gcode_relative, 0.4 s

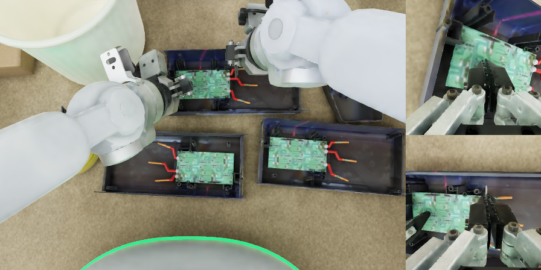R 571 -40 70, 28 20 -94, 1 -98 -21, 0. L 536 57 32, 44 -30 -85, 22 -88 42, 0. Camera 301 1 713, 18 4 -98, 0 -100 -4

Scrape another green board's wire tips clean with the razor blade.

T1 G91 G1 X1.1 Y0.2 Z-10.8 A0.0 B0.0 C0.0 S0.0
T2 G91 G1 X-2.2 Y1.2 Z-4.4
